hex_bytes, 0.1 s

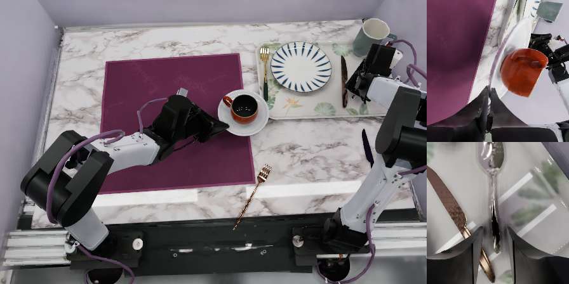R 474 816 506, 42 72 56, 80 0 -60, 36. L 20 755 346, 67 52 53, 40 -86 33, 5. Camera 839, -1 93 36, 100 1 0

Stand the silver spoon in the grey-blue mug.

80080080080080080095A800800800800800800FFF
